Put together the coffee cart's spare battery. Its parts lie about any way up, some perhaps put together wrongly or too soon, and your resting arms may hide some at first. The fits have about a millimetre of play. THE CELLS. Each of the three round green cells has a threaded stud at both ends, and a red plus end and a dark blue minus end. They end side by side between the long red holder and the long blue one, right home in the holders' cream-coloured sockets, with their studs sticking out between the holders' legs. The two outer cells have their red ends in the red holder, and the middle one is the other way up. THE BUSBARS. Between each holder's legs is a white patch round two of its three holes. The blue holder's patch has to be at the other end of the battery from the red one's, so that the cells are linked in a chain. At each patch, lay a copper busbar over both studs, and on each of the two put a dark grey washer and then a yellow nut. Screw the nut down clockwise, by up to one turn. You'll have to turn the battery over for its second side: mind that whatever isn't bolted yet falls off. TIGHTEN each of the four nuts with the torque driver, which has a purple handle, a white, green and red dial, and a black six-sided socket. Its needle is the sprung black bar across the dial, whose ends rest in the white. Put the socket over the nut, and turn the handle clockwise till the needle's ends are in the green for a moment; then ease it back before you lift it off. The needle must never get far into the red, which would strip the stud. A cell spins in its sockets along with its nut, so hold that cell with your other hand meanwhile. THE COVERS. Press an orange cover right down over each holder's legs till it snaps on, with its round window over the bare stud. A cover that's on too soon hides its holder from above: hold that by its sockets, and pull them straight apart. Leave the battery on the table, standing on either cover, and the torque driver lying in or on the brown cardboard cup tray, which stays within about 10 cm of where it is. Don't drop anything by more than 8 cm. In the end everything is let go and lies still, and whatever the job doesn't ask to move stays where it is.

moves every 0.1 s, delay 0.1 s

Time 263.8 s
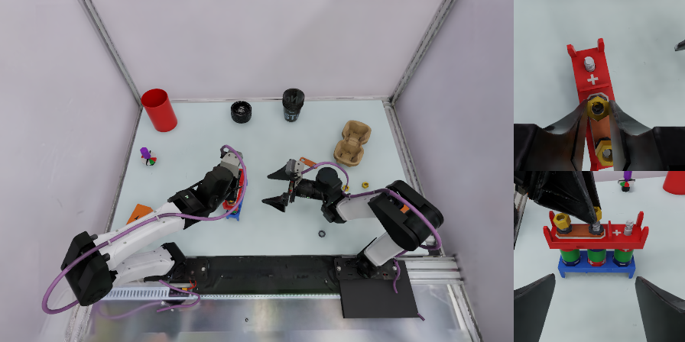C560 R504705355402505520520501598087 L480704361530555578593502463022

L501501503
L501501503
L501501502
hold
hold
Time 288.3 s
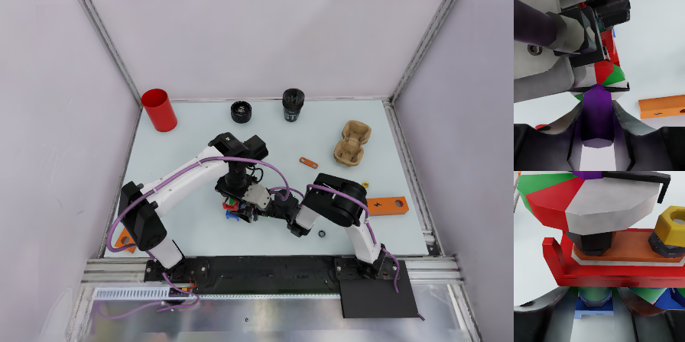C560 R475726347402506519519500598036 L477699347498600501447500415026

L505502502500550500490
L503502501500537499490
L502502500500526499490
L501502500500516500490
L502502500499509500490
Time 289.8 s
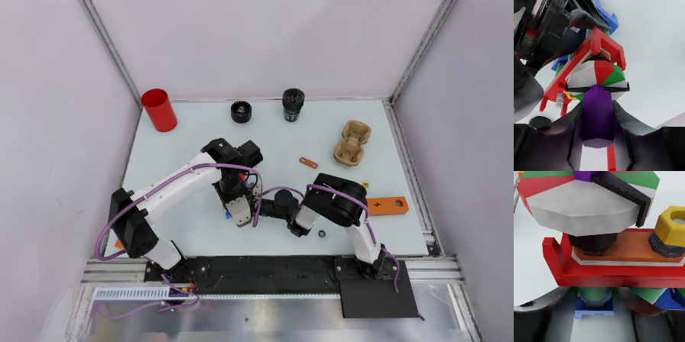C560 R475726347402506519519500598036 L477699347499600503411500454026

L497478497498498501490
L497476497499484499490
L497478497501471498490
L497484497501453498490
L498489496500440499490
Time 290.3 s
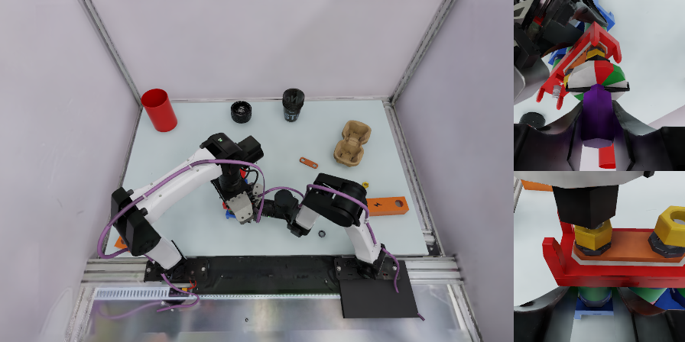C560 R475726347402506519519500598036 L476695346498600501417499444026

L500492496500431499490
L501492495500426499490
L501491495501424498490
L501490495501423498490
L501490496502422498490
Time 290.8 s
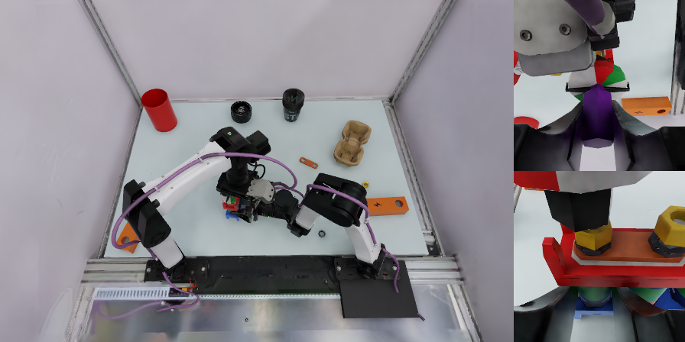C560 R475726347402506519519500598036 L477695346497600500475499403026

L502491498501421498490
L503491499501420498490
L504491500501420498490
L505491501502420499490
L507491501502421499490
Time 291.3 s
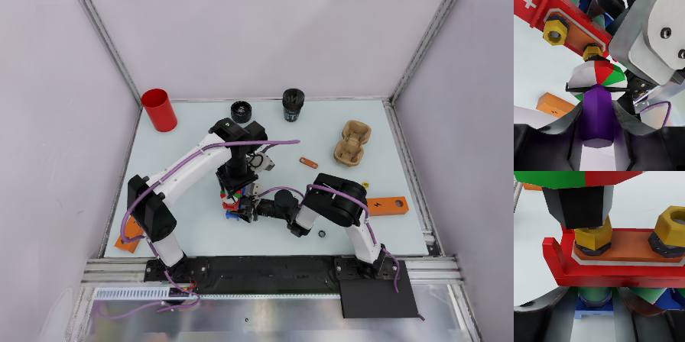C560 R475726347402506519519500598036 L477695345497600498558500419026

L507491503502421499490
L507491505502421499490
L505491506502421499490
L504491506502421499490
L502491504502429499490
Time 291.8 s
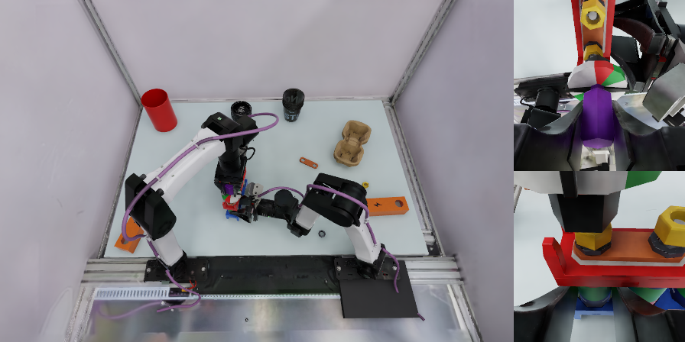C560 R475726347402506519519500598036 L478695345497600497600502492026

L499491503502436499490
L497490502503452499490
L496491502503464499490
L496492502502476499490
L497493503502484499490
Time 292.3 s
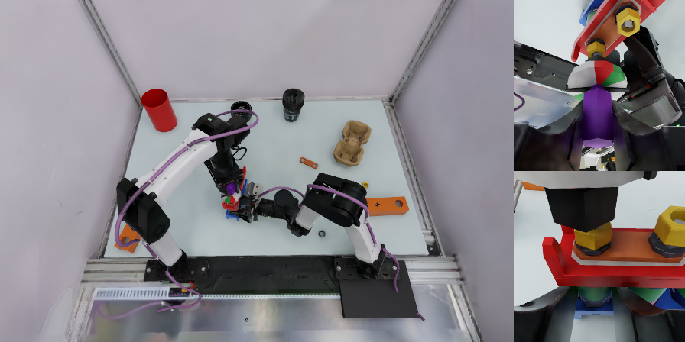C560 R475726347402506519519500598036 L478694345499600496588503548026

L497493504502489499490
L497493503503492499490
L497493503503493499490
L497492503503494499490
L497492503503495499490
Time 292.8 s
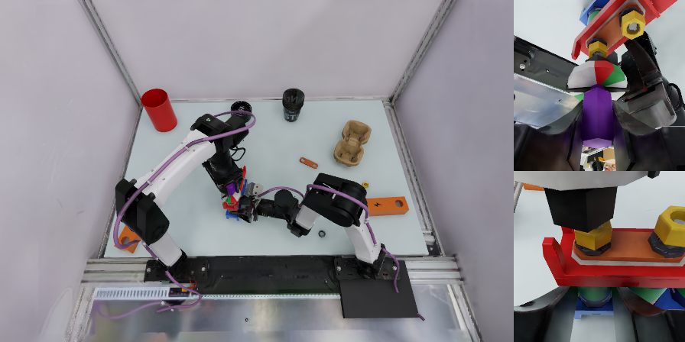C560 R475726347402506519519500598036 L478694345499600496584503555026

L498494503502497500490
L499496502
L500498501
L500498502
L500498502
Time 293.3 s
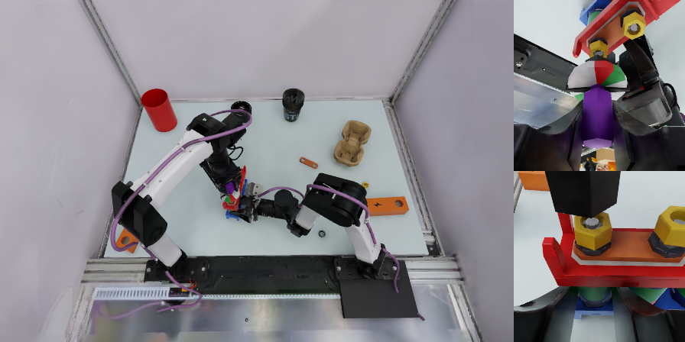C560 R475726347402506519519500598036 L477693345500600497581502558026

L500499502
hold
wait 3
L499504501500503501490
L499506501500506500490
L499508501500509500490
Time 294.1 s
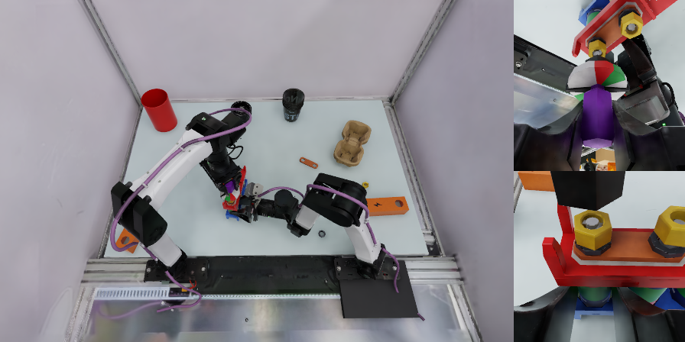C560 R475726347402506519519500598036 L477692345500600498581501558026

L499510502500511500490
L499512502499512500490
L499514502499512501490
L499513501499509501490
L500511500499506501490
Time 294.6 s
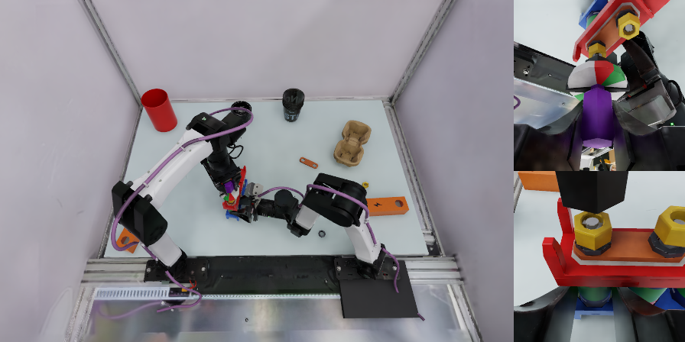C560 R475726347402506519519500598036 L477693346500600499587501549026

L500509500499504500490
L500508500499503500490
L500508500
L500508500
L500507500
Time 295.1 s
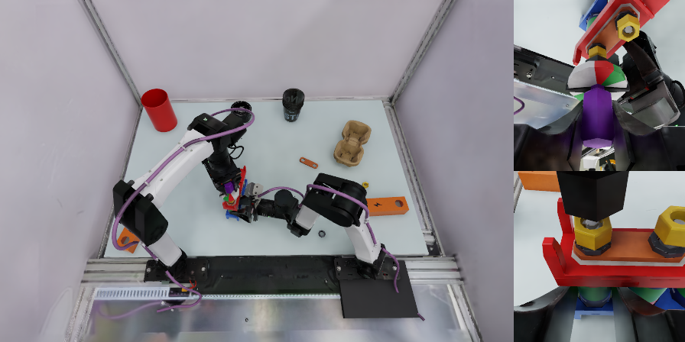C560 R475726347402506519519500598036 L477694346500600498589501546026

L501504500
L501502500
hold
hold
hold
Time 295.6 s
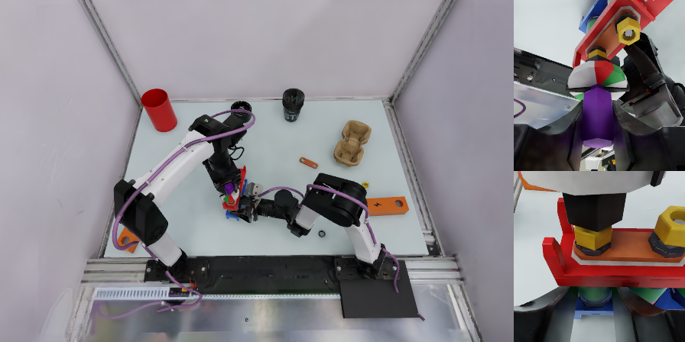C560 R475726347402506519519500598036 L477696346500600498589501545026

hold
L501501498
L501501498
L501501498
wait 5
L502499499
hold
hold
hold
hold
L502500499
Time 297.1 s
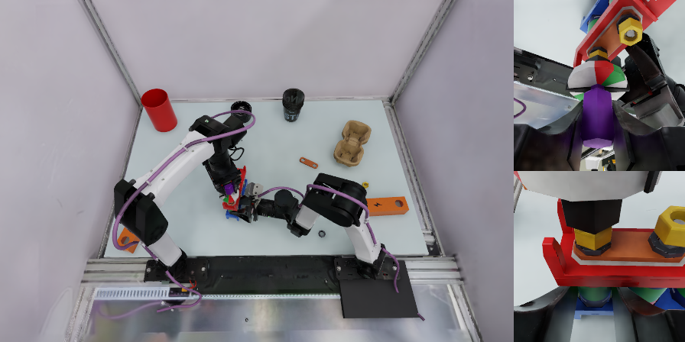C560 R475726347402506519519500598036 L477696346499600498589502545026

L502499499
hold
hold
hold
hold
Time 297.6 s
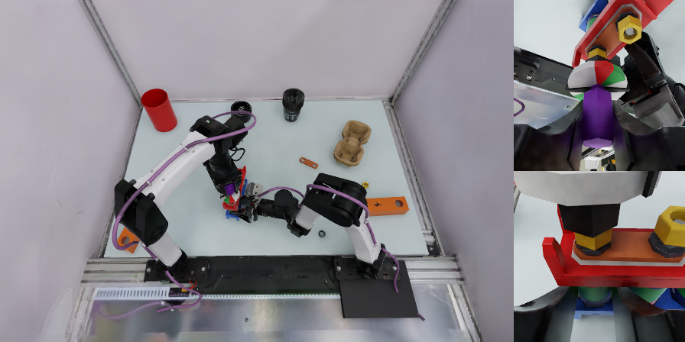C560 R475726347402506519519500598036 L477696346499600498589502546026

L500501500
L500502500
L500504500
L500505500
L500506500
L500506500
L500506500
L500507499
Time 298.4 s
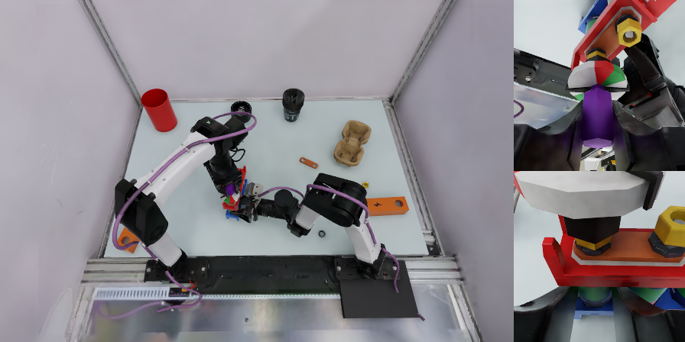C560 R475726347402506519519500598036 L477697346499600498589502546026

L500507499
L500506499
L500504499
hold
hold
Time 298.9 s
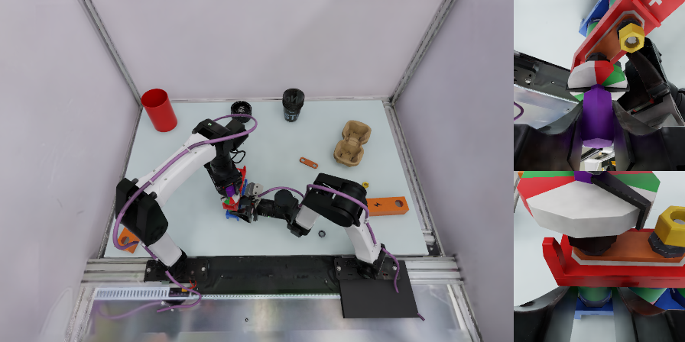C560 R475726347402506519519500598036 L477699346499600498589502546026

hold
L497501499501518499490
L493501498501535499490
L493502499501555500490
L494502500500569501490
L495502502500571502490
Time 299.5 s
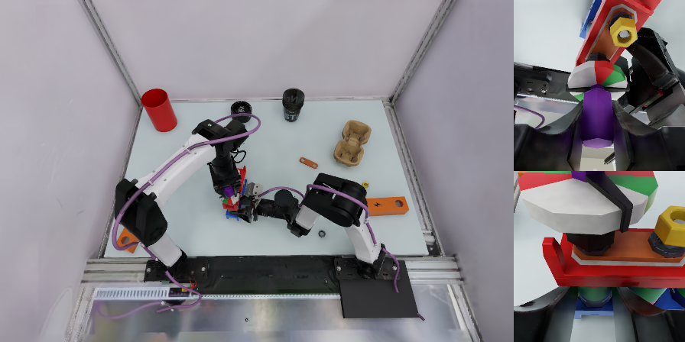C560 R475726347402506519519500598036 L476699346500600499596500527026

L496502503499568503490
L497502503499559502490
L498502503499552502490
L500502502499539502490
L502502501499528502490
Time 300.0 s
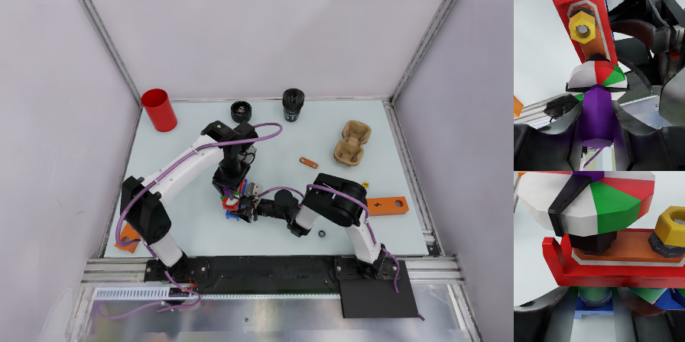C560 R475726347402506519519500598036 L476700346499600501588501452026

L502502501498517502490
L502502501498511501490
L502502501498507501490
L502502501498506501490
L502502501498505501490
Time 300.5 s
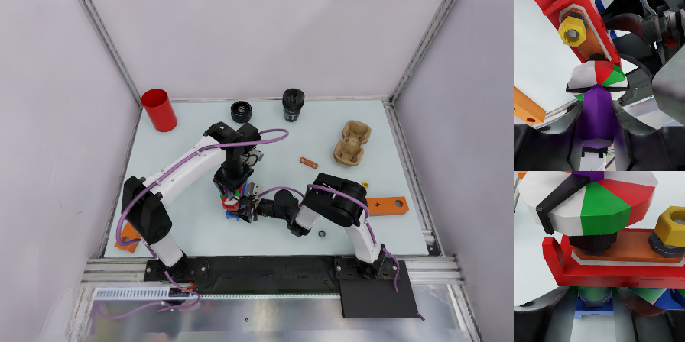C560 R475726347402506519519500598036 L476700346499600501579502439026

L502502501498504501490
L502502500
L502502500
L502502500
L502502500
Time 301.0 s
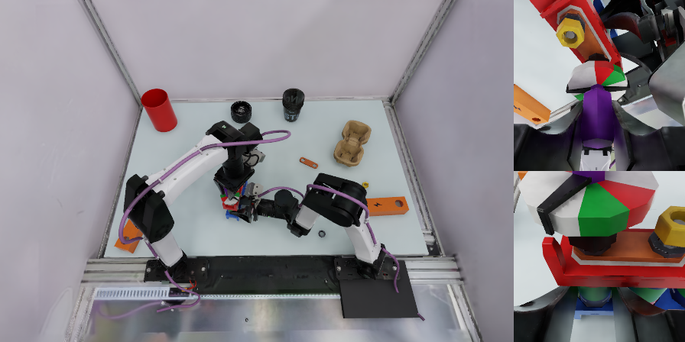C560 R475726347402506519519500598036 L476700346498600500577502436026

L500502503499517500490
L498502506500534500490
L498502506500548500490
L499502506500555500490
L500502504501549500490
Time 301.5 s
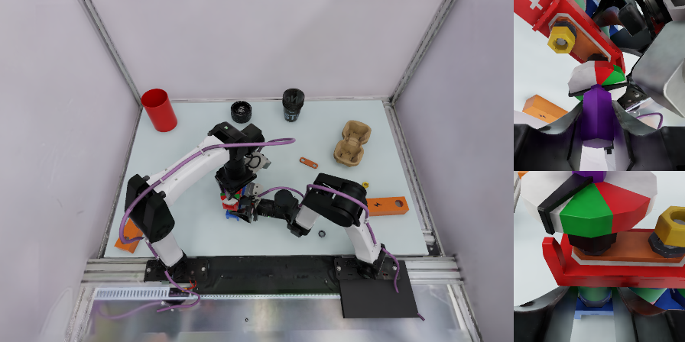C560 R475726347402506519519500598036 L476700346498600499555501417026

L501502503501541500490
L501502501501528499490
L501502500501519499490
L501502499501511498490
L501502499501506498490
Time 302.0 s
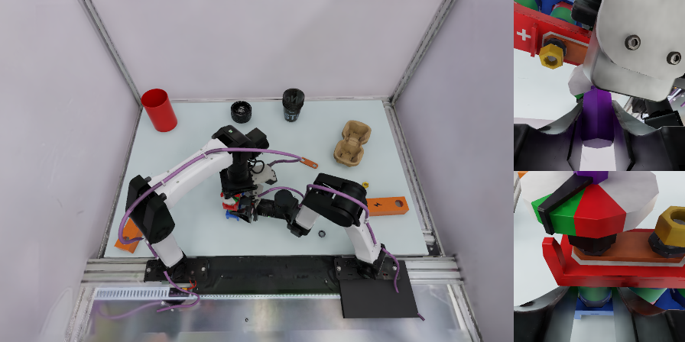C560 R475726347402506519519500598036 L476700347496600499519500402026

L501502499501503498490
L501502499501502498490
L501502499
L501502499
L501502499
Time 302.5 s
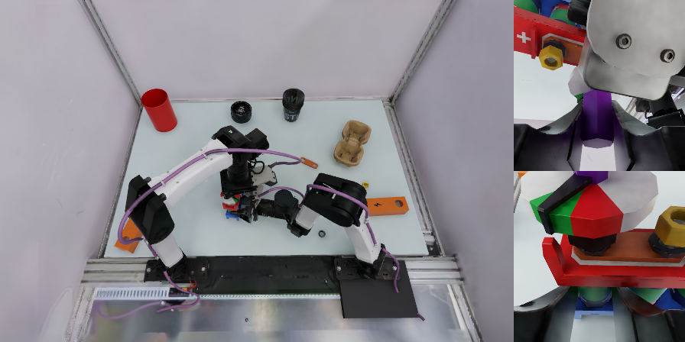C560 R475726347402506519519500598036 L476700347496600500515500401026

L501502499
L501502499
L502502499
L502502498500498499490
L502502497501494499490
L502502496500481499490
L503502495500467499490
L504502495500455499490
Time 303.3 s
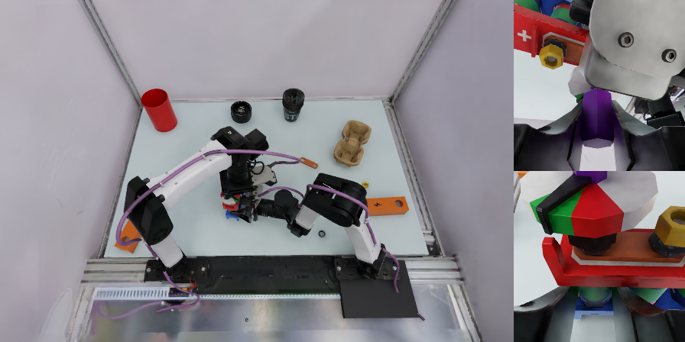C560 R475726347402506519519500598036 L476700347497600501521502402026

L504502496499448498490
L504502497498446497490
L505502497497447497490
L504502498497458498490
L503502499497468498490
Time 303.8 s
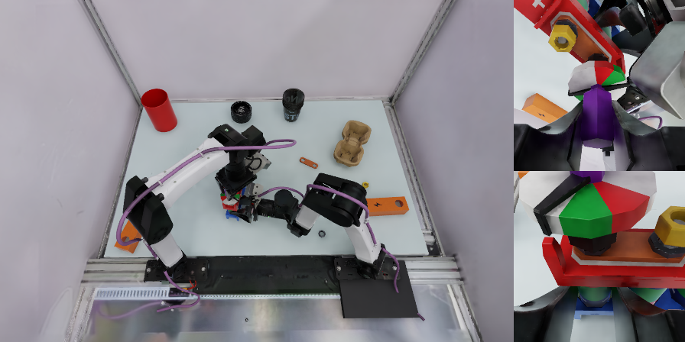C560 R475726347402506519519500598036 L476700346497600503562504422026

L503502500497478498490
L502502500497485499490
L500498497495490500490
L497494494494492501490
L497487494494493501490
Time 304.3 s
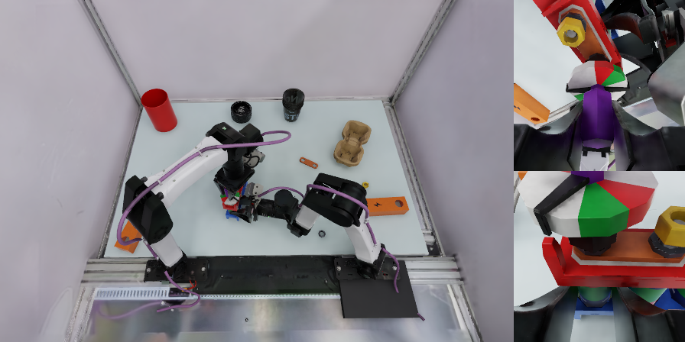C560 R475726347402506519519500598036 L476700346497600502578504437026

L496479493495493501490
L499473496497493499490
L502467500500494496490
L501472499500494496490
L498482498500494498490
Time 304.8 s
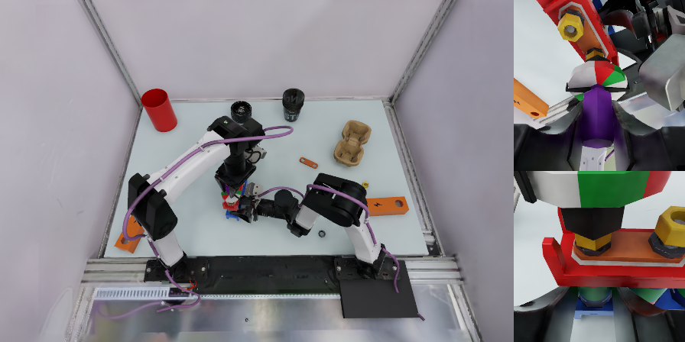C560 R475726347402506519519500598036 L478695346498600500578502438026

L493491497498494501490
L493492498499494502490
L493492499500494502490
L494493500500494501490
L495493501500494501490
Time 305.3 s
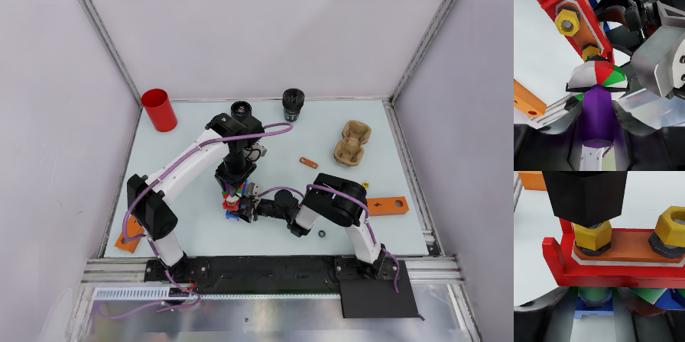C560 R475726347402506519519500598036 L478693345499600499579500439026

L495495502501496501490
L497497502501497501490
L498499501
hold
hold
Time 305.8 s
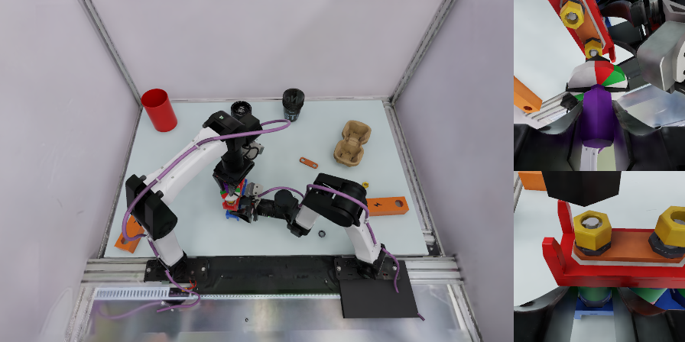C560 R475726347402506519519500598036 L477691345498600498582500442026

hold
hold
R500500500500500500514
R500500500500500500511
R500500500500500500509
R499495501
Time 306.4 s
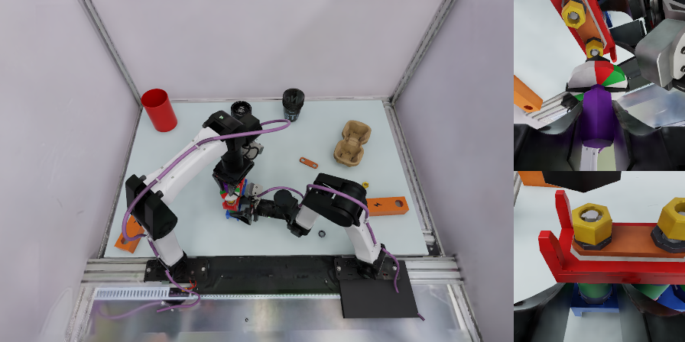C560 R476727347402509519519501598046 L477691345498600499582501442026

R499492501502500503500
R499492501502500503500
R499491500503499503500
R499491499503498503500
R509491497502498502500
R519490495
R528490490501497500500
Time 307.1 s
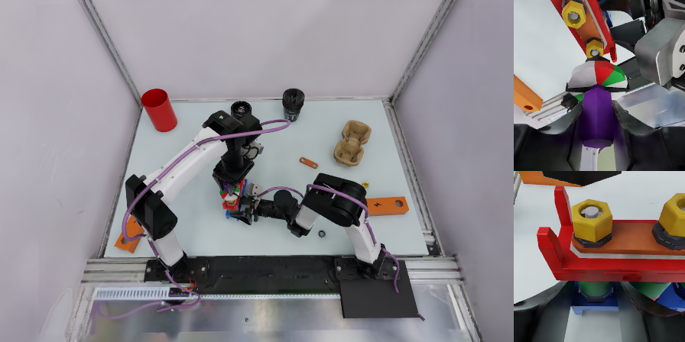C560 R476728346402509519519501598046 L477691346498600499582501442026

R532488488501495499500
R528489505501496499500 L504501504500483499490
R521491521501496499500 L507501507500466499490
R515491537503499501500 L508502512500452499490
R510490543503501501500 L509502515500444499490
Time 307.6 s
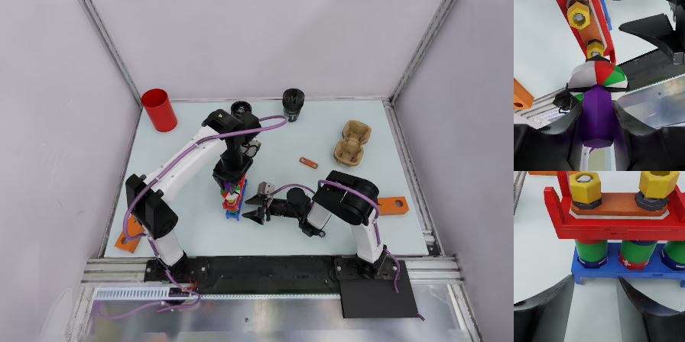C560 R487728348402512518518503598046 L478691347498600499589501455026

R502488529504500502500 L509503517500442499490
R499494514503498501500 L509502518500442499490
R499500501502497499500 L509502518500443499490
R499502499501497499500 L508502519500444499490
L507502517500450499490
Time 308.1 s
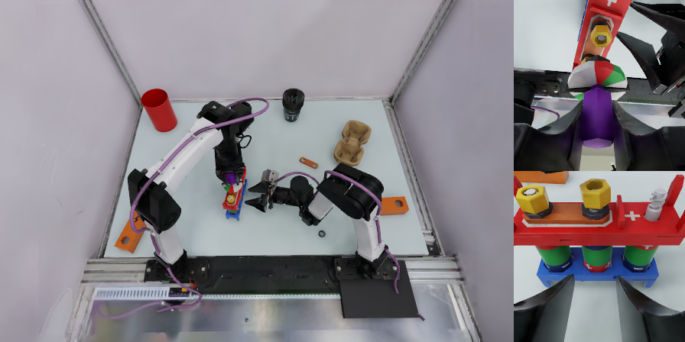C560 R489725357402509520521502598046 L479691352499600499599501512026

L506502516500456499490
L504502512500467500490
R500499502 L503502510500476500490
R500499502 L502502506500485500490
R501500502 L501501504500491500490
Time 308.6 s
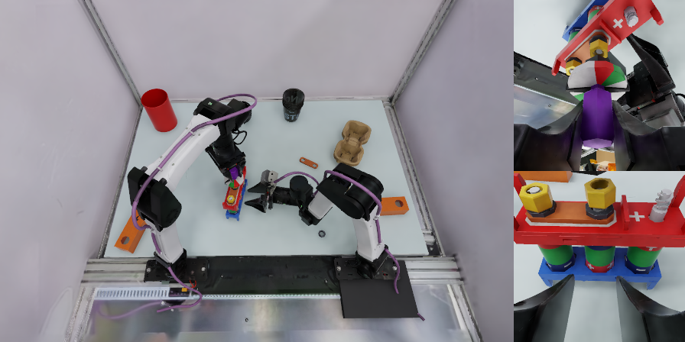C560 R488725357402509518518501598046 L480692357500600498583501556026

L500501503500495500490
L500501502500496500490
L500501502500497500490
L500501502
hold
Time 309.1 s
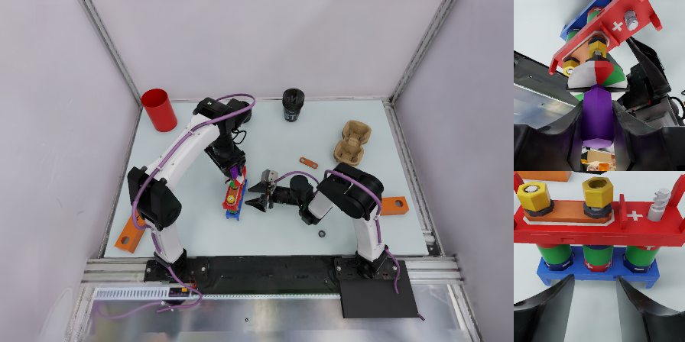C560 R488725357402509518518501598046 L480692358500600499579501561026

hold
hold
hold
hold
hold
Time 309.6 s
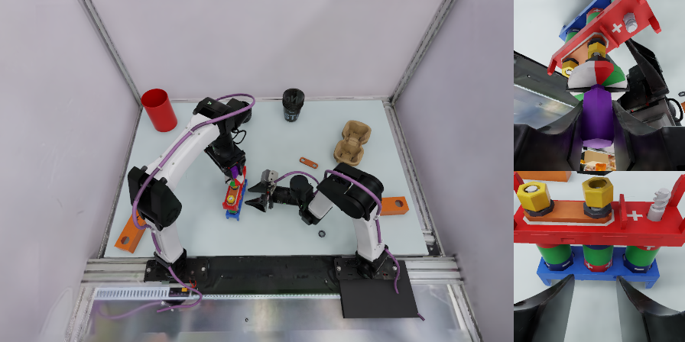C560 R488725357402509518518501598046 L480692358500600499578501563026

R495500503500501500500
R490501506500502500500
R486501506500502501500
R484503504
R484504502
R484503499499501501500
R486502499
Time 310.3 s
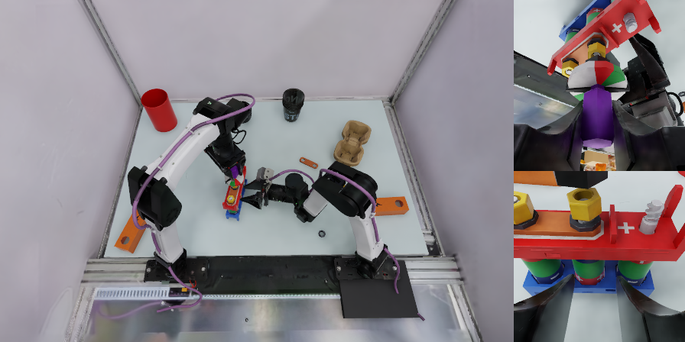C560 R485725360402508520520499598046 L480692358500600499578501563026

R488503498
R489500498499500501500
R488498498
R489499498
R491499498
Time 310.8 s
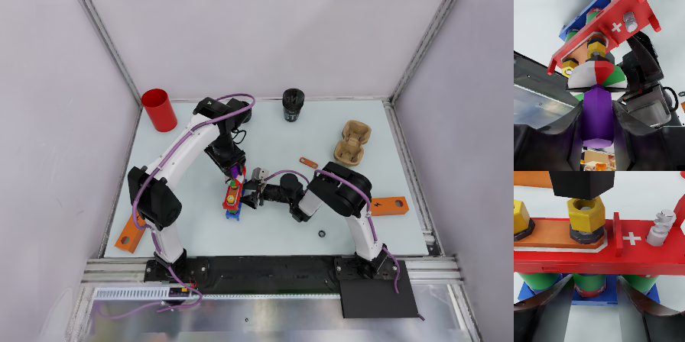C560 R480726361402507519519499598046 L480692358500600499578501563026

R494500498
R497501498
R497502498
R497502497
R497502497
R498501498
R499501498
